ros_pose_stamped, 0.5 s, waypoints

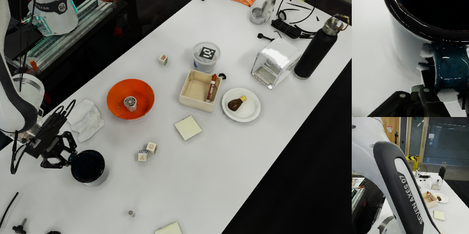R 461 -407 50, 59 10 -80, 16 -99 0, 25. Camera 886 -445 903, -26 38 -89, 82 57 1
pose: {position: {x: 0.4610, y: -0.4071, z: 0.0495}, orientation: {x: -0.946, y: -0.074, z: -0.314, w: 0.026}}
gripper: {position: 0.0251}

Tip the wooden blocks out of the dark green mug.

pose: {position: {x: 0.4677, y: -0.4205, z: 0.0337}, orientation: {x: -0.945, y: -0.047, z: -0.323, w: 0.017}}
gripper: {position: 0.0003}
